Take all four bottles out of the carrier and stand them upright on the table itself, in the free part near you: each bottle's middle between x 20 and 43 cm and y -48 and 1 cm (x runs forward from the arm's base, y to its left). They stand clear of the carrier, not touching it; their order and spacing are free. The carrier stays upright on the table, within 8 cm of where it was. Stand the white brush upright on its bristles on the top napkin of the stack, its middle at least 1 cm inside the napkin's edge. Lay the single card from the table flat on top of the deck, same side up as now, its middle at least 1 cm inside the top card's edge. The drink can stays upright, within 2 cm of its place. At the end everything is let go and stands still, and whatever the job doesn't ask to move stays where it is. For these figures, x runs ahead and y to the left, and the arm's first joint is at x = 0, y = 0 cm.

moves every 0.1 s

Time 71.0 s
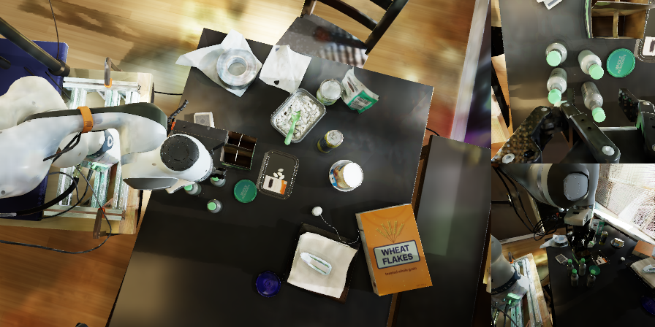C582 R474732273501600500598499480057e363619269

R498498496
R499498497
R499498498
hold
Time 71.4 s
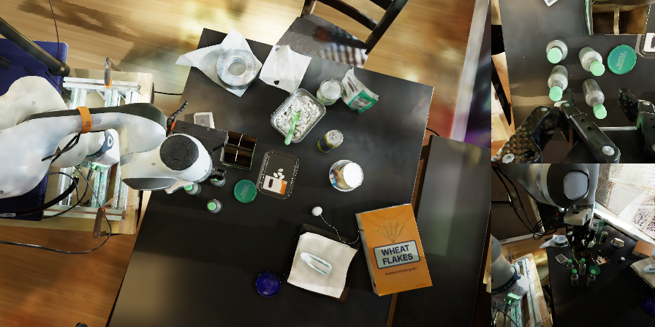C582 R474732272501600499598499478057e363619268

hold
hold
hold
hold
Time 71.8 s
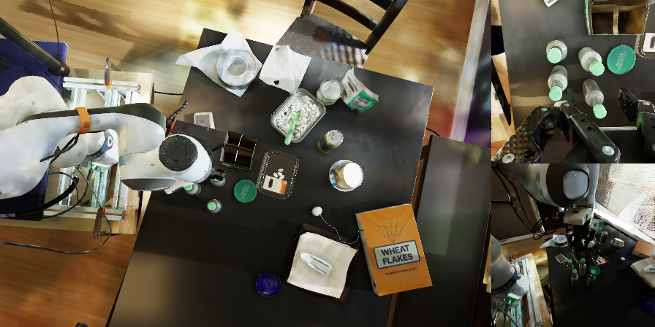C582 R474732272501600500598499478057e362620268

hold
hold
hold
hold
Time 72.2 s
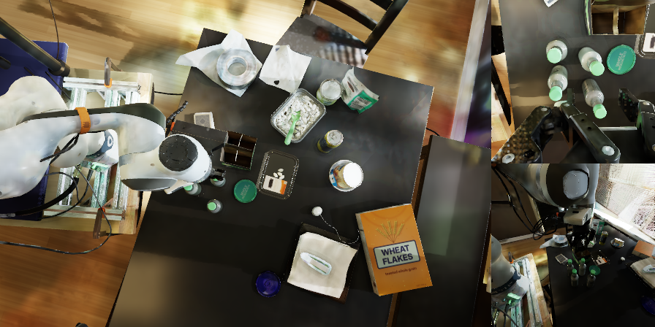C582 R474732272501600500598499478057e362620268

hold
hold
hold
hold
